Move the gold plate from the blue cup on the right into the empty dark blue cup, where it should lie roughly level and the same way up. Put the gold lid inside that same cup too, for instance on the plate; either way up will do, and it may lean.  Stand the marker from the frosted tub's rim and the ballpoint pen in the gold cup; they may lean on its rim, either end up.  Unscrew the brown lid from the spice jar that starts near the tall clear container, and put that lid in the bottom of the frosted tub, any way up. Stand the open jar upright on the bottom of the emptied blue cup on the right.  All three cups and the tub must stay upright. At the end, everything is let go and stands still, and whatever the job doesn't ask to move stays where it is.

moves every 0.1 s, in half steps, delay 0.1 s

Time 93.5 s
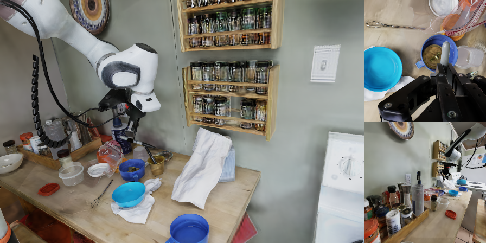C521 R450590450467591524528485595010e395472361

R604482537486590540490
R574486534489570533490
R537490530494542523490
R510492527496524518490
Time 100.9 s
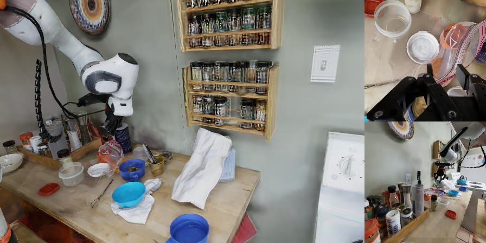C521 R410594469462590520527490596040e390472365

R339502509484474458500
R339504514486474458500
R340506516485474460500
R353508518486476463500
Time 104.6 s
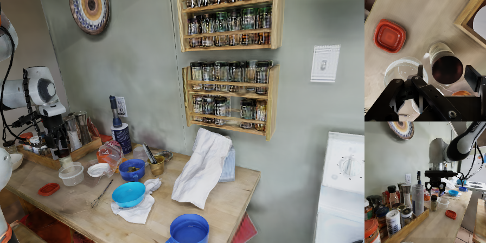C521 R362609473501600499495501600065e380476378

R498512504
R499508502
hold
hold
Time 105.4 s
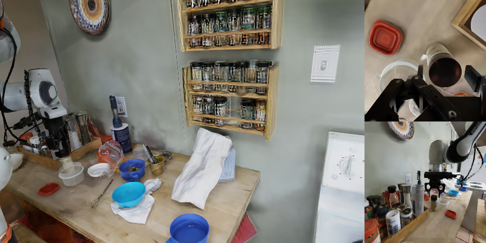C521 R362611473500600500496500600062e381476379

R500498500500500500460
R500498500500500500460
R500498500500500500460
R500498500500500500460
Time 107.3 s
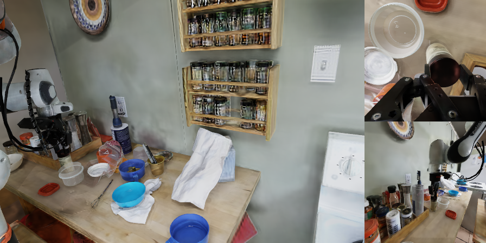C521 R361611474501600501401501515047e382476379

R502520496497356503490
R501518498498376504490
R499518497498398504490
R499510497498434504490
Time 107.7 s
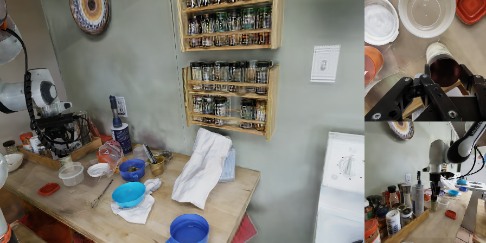C521 R362611474501600500412501453047e382476379

R499500497499462502490
R499492497499480502490
R499486497499488502490
R501476498499490502490
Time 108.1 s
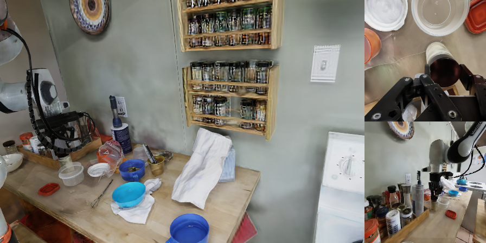C521 R361611473501600500419501441047e383476379

R501464498499492502490
R501452498499494502490
R500442496
R500444491
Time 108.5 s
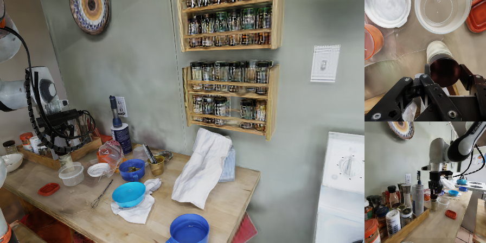C521 R362607474501600502420502440047e382475377

R500448491495496502490
R499462488495496502490
R498474490494496504490
R498484490494498504490
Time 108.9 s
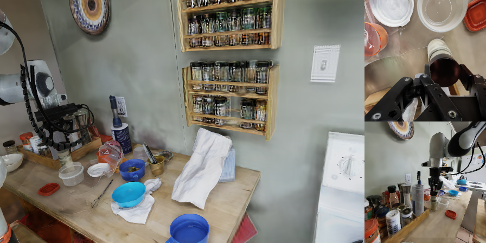C521 R362602475502600502420503440047e381474374

R498488490494498504490
R498488490494498504490
R495488491494496504490
R496488494497496503490
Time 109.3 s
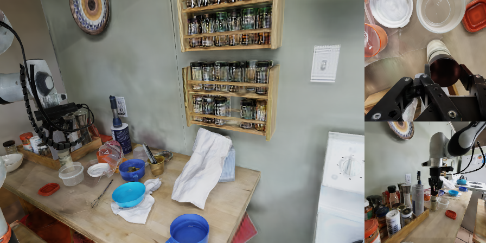C521 R362602474501600501420501440047e381474373

R497490497
R499494497
hold
hold
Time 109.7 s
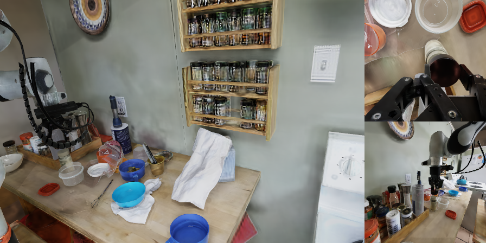C521 R361600473500600500421500438047e381474373

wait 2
R518502480
R535502459
R561502425
R583502397
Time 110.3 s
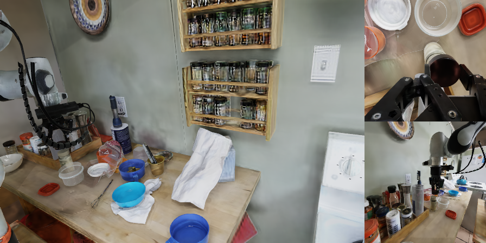C521 R364601470499600498421498438047e380473369

R582524399
R573548413506502496490
R547568447508502497490
R524580472507500499490
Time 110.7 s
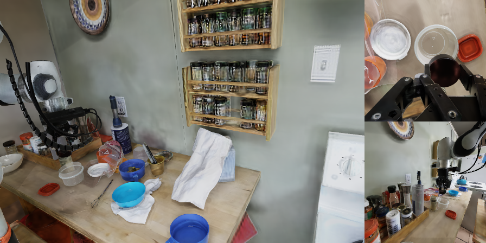C521 R375607455500600497421498439047e378471363

R510574492507500499490
R505566504507498499490
R506562511
R505558513
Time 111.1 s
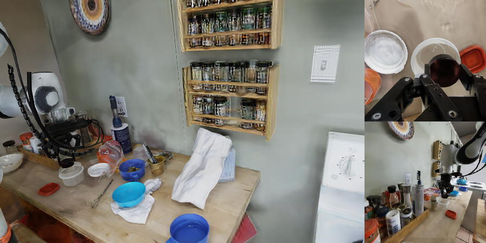C521 R375614454499600498422498438047e380472365

R505558513
R503558512
R503558512
R501558512
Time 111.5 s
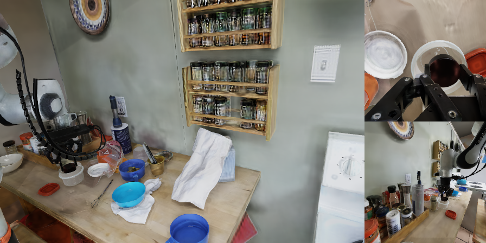C521 R376620454500600498422499438047e382473371

R499546511
R499532511
R499522513
R499516513
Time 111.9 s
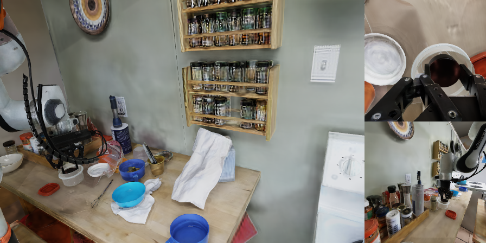C521 R376624454499600498422498438047e384474374

R498514514
R499514513
R498514510
R496510505
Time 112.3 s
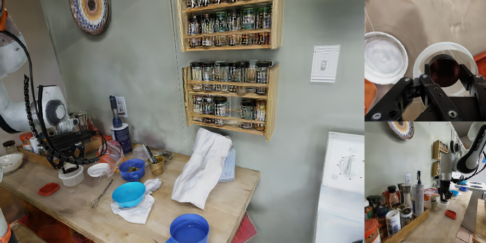C521 R376625455500600500421500438047e385475375

R497506503
hold
hold
R501496503
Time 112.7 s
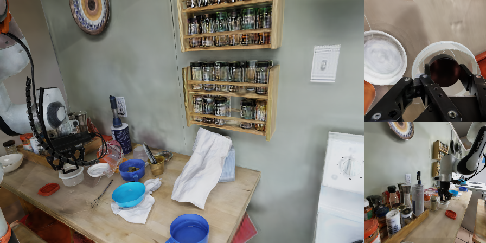C521 R376626455500600500421500439047e385475377

R502496501
R502496501
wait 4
R501498498498500499514
hold
hold
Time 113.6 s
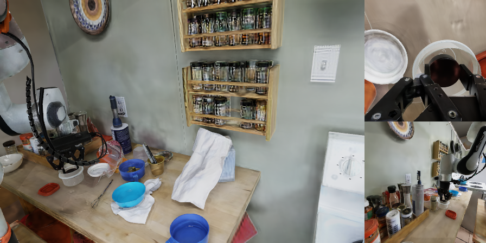C521 R376626456500600501421500439050e385475377

R501498498498500499496
hold
hold
hold
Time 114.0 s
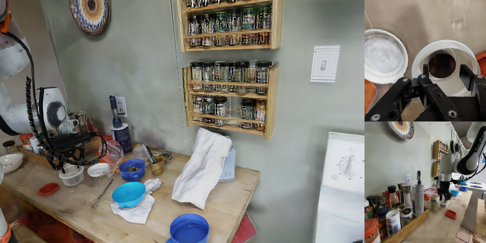C521 R376625456500600501421500439046e385475377

hold
hold
hold
hold
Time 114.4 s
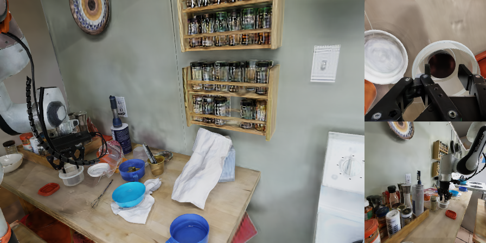C521 R376625455500600500421500439046e385475376

R501470498
R501442498
R498394499
R495356497
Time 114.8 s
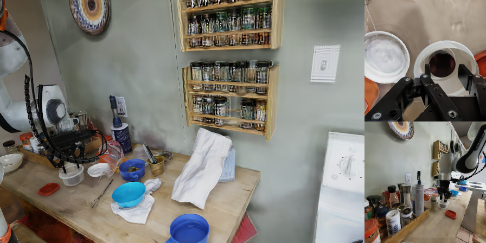C521 R377620456501600499420500440046e383474372

R471354524
R449368549
R425420571503496503500
R411466587501498507500
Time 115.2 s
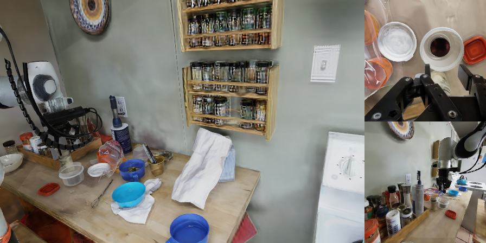C521 R373599462504600501421503439046e378471362

R421502580498500508500
R436520572496500509500
R460528552494502508500
R478526534495502506500
